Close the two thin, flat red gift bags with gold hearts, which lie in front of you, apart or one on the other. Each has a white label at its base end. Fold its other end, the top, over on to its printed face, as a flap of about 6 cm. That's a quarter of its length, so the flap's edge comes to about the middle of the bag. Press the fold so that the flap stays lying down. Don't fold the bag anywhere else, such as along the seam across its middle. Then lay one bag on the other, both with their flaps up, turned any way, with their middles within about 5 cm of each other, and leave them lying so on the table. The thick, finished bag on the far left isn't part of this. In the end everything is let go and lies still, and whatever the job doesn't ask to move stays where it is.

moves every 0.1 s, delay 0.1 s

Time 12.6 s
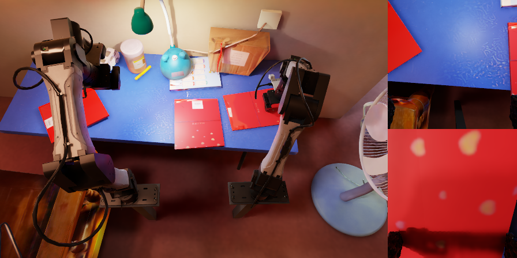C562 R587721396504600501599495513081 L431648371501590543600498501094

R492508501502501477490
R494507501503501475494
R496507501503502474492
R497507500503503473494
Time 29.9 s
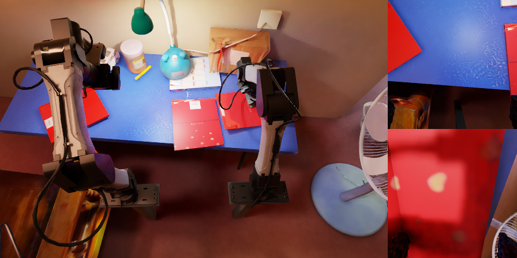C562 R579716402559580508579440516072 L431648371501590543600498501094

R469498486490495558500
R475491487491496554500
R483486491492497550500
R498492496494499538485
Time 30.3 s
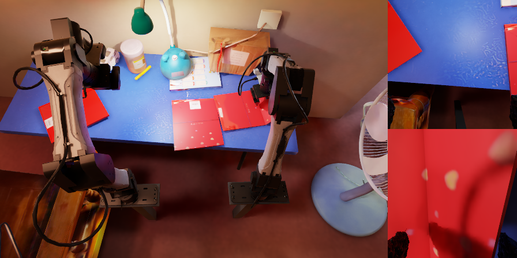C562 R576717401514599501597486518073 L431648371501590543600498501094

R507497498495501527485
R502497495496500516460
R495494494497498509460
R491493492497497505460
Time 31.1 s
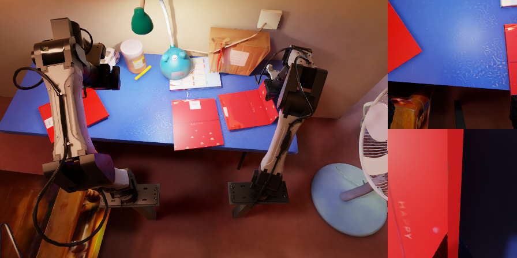C562 R578716404477597497596523515004 L431648371501590543600498501094

R501499494498499498500
R500489496500503487497
R500480498501507475497
R499478501505508463497
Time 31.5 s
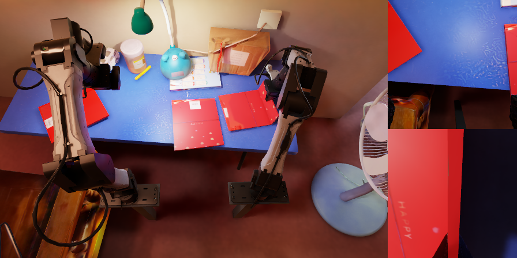C562 R578715403481598496597519515004 L431648371501590543600498501094

R500479507509508455497
R499483510513507454497
R499485512515506455497
R498491511514505462497
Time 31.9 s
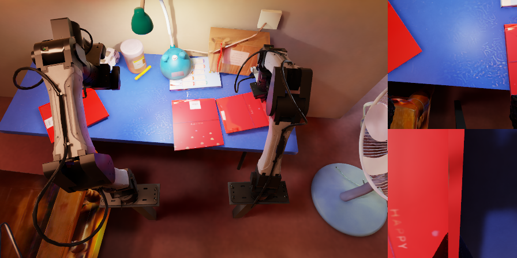C562 R572713400520598498597481517004 L431648371501590543600498501094

R497495510513504468497
R498495508511504477497
R498497505509503484497
R496497504507504491525
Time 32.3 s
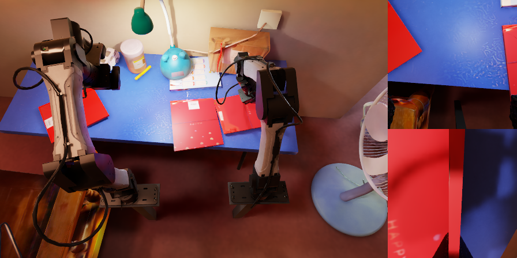C562 R568714399545589504587455518004 L431648371501590543600498501094

R492498502505504495525
R488497503505503497536
R485497501504503498520
R486498501504503498529
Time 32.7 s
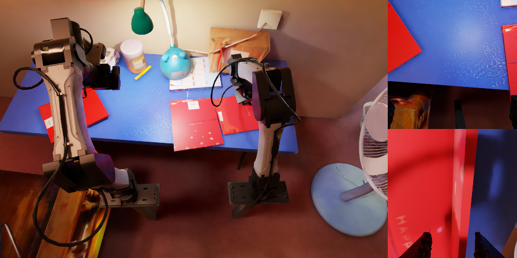C562 R564713399550586507585449517041 L431648371501590543600498501094

R487500501503503499520
R488502502503503499528
R488505502503503499519
R489506503503503499510
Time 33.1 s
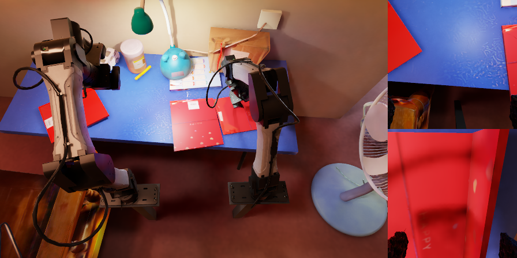C562 R560714399550586508585449516079 L431648371501590543600498501094

R490506505504503499500
R493512502503503499500
R496517499502502498500
R498515499502502499500
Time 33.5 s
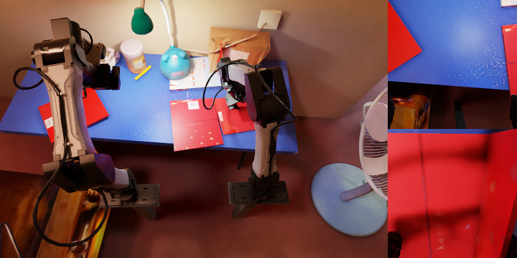C562 R557716398550586508584449517084 L431648371501590543600498501094

R499512501502502499500
R499511502502503500500
R499510502502503500500
R499510502502503500500
R499510502502503500500
R499510502502503500500
R499511502502503500500
R497517493502502501500
R494525487502502502500
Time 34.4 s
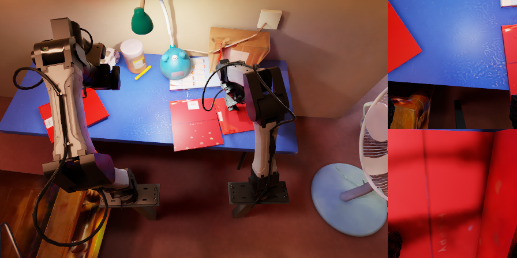C562 R557716398552585508584448517084 L431648371501590543600498501094

R493528484502502502500
R493533483499502504500
R493537481496503506500
R490539482494503510480
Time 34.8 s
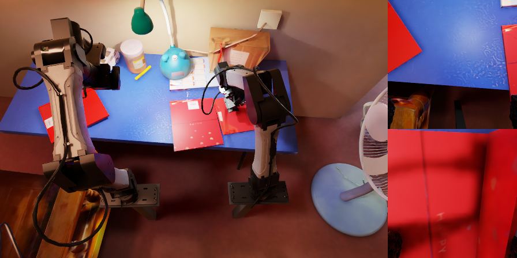C562 R557716397554583515582444514084 L431648371501590543600498501094

R487541482493503513480
R487539483493503512490
R489539481491503517488
R488541482490503523488
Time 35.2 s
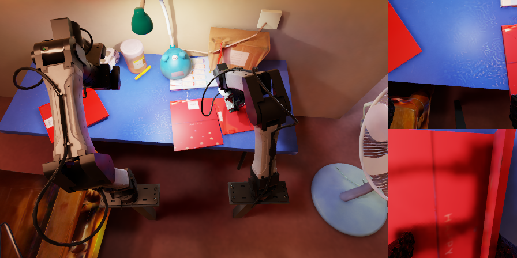C562 R555718397552584516583446514062 L431648371501590543600498501094

R491540482489503529492
R495539483489502531500
R495539483489501532500
R495538483489501530500
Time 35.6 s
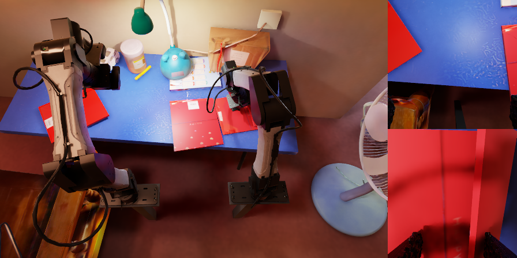C562 R555719397535593513592463515051 L431648371501590543600499501094

R493537483488500528500
R492536482488499527500
R492535481489499520500
R491533480489499514500
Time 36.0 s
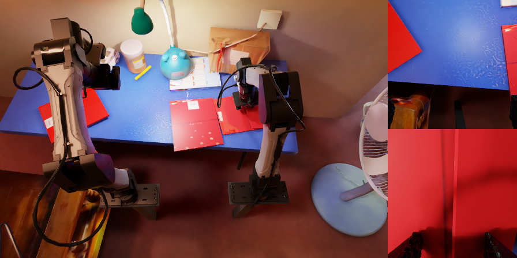C562 R556721397513599510598486516051 L431648371501590543600498501094

R492532480490499508500
R492531480490499506500
R500500500500500500500
hold
R500500499
R499500499
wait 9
R498489492496497501500
R498479485493494501500
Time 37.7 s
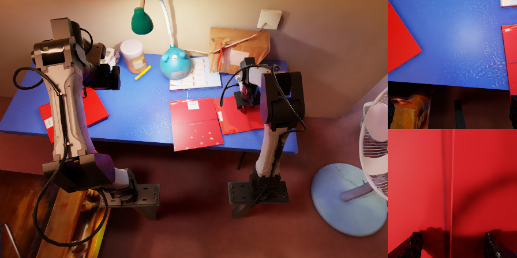C562 R556721397509599509598490516051 L431648371501590543600498501094

R486462478492478500540
R473445479496463501540
R457442480501454502523
R445448478504451502500
